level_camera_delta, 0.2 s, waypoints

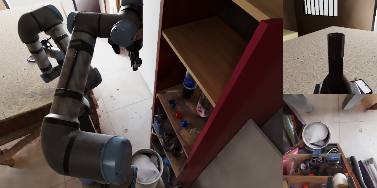R -35 635 639, 0 100 0, -36 0 93, 22. L -792 981 1174, -82 26 50, 52 0 85, 43. Camera 1194, 0 80 60, 100 0 0

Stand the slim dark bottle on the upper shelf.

R500499501499500500478 L517421490500499500460
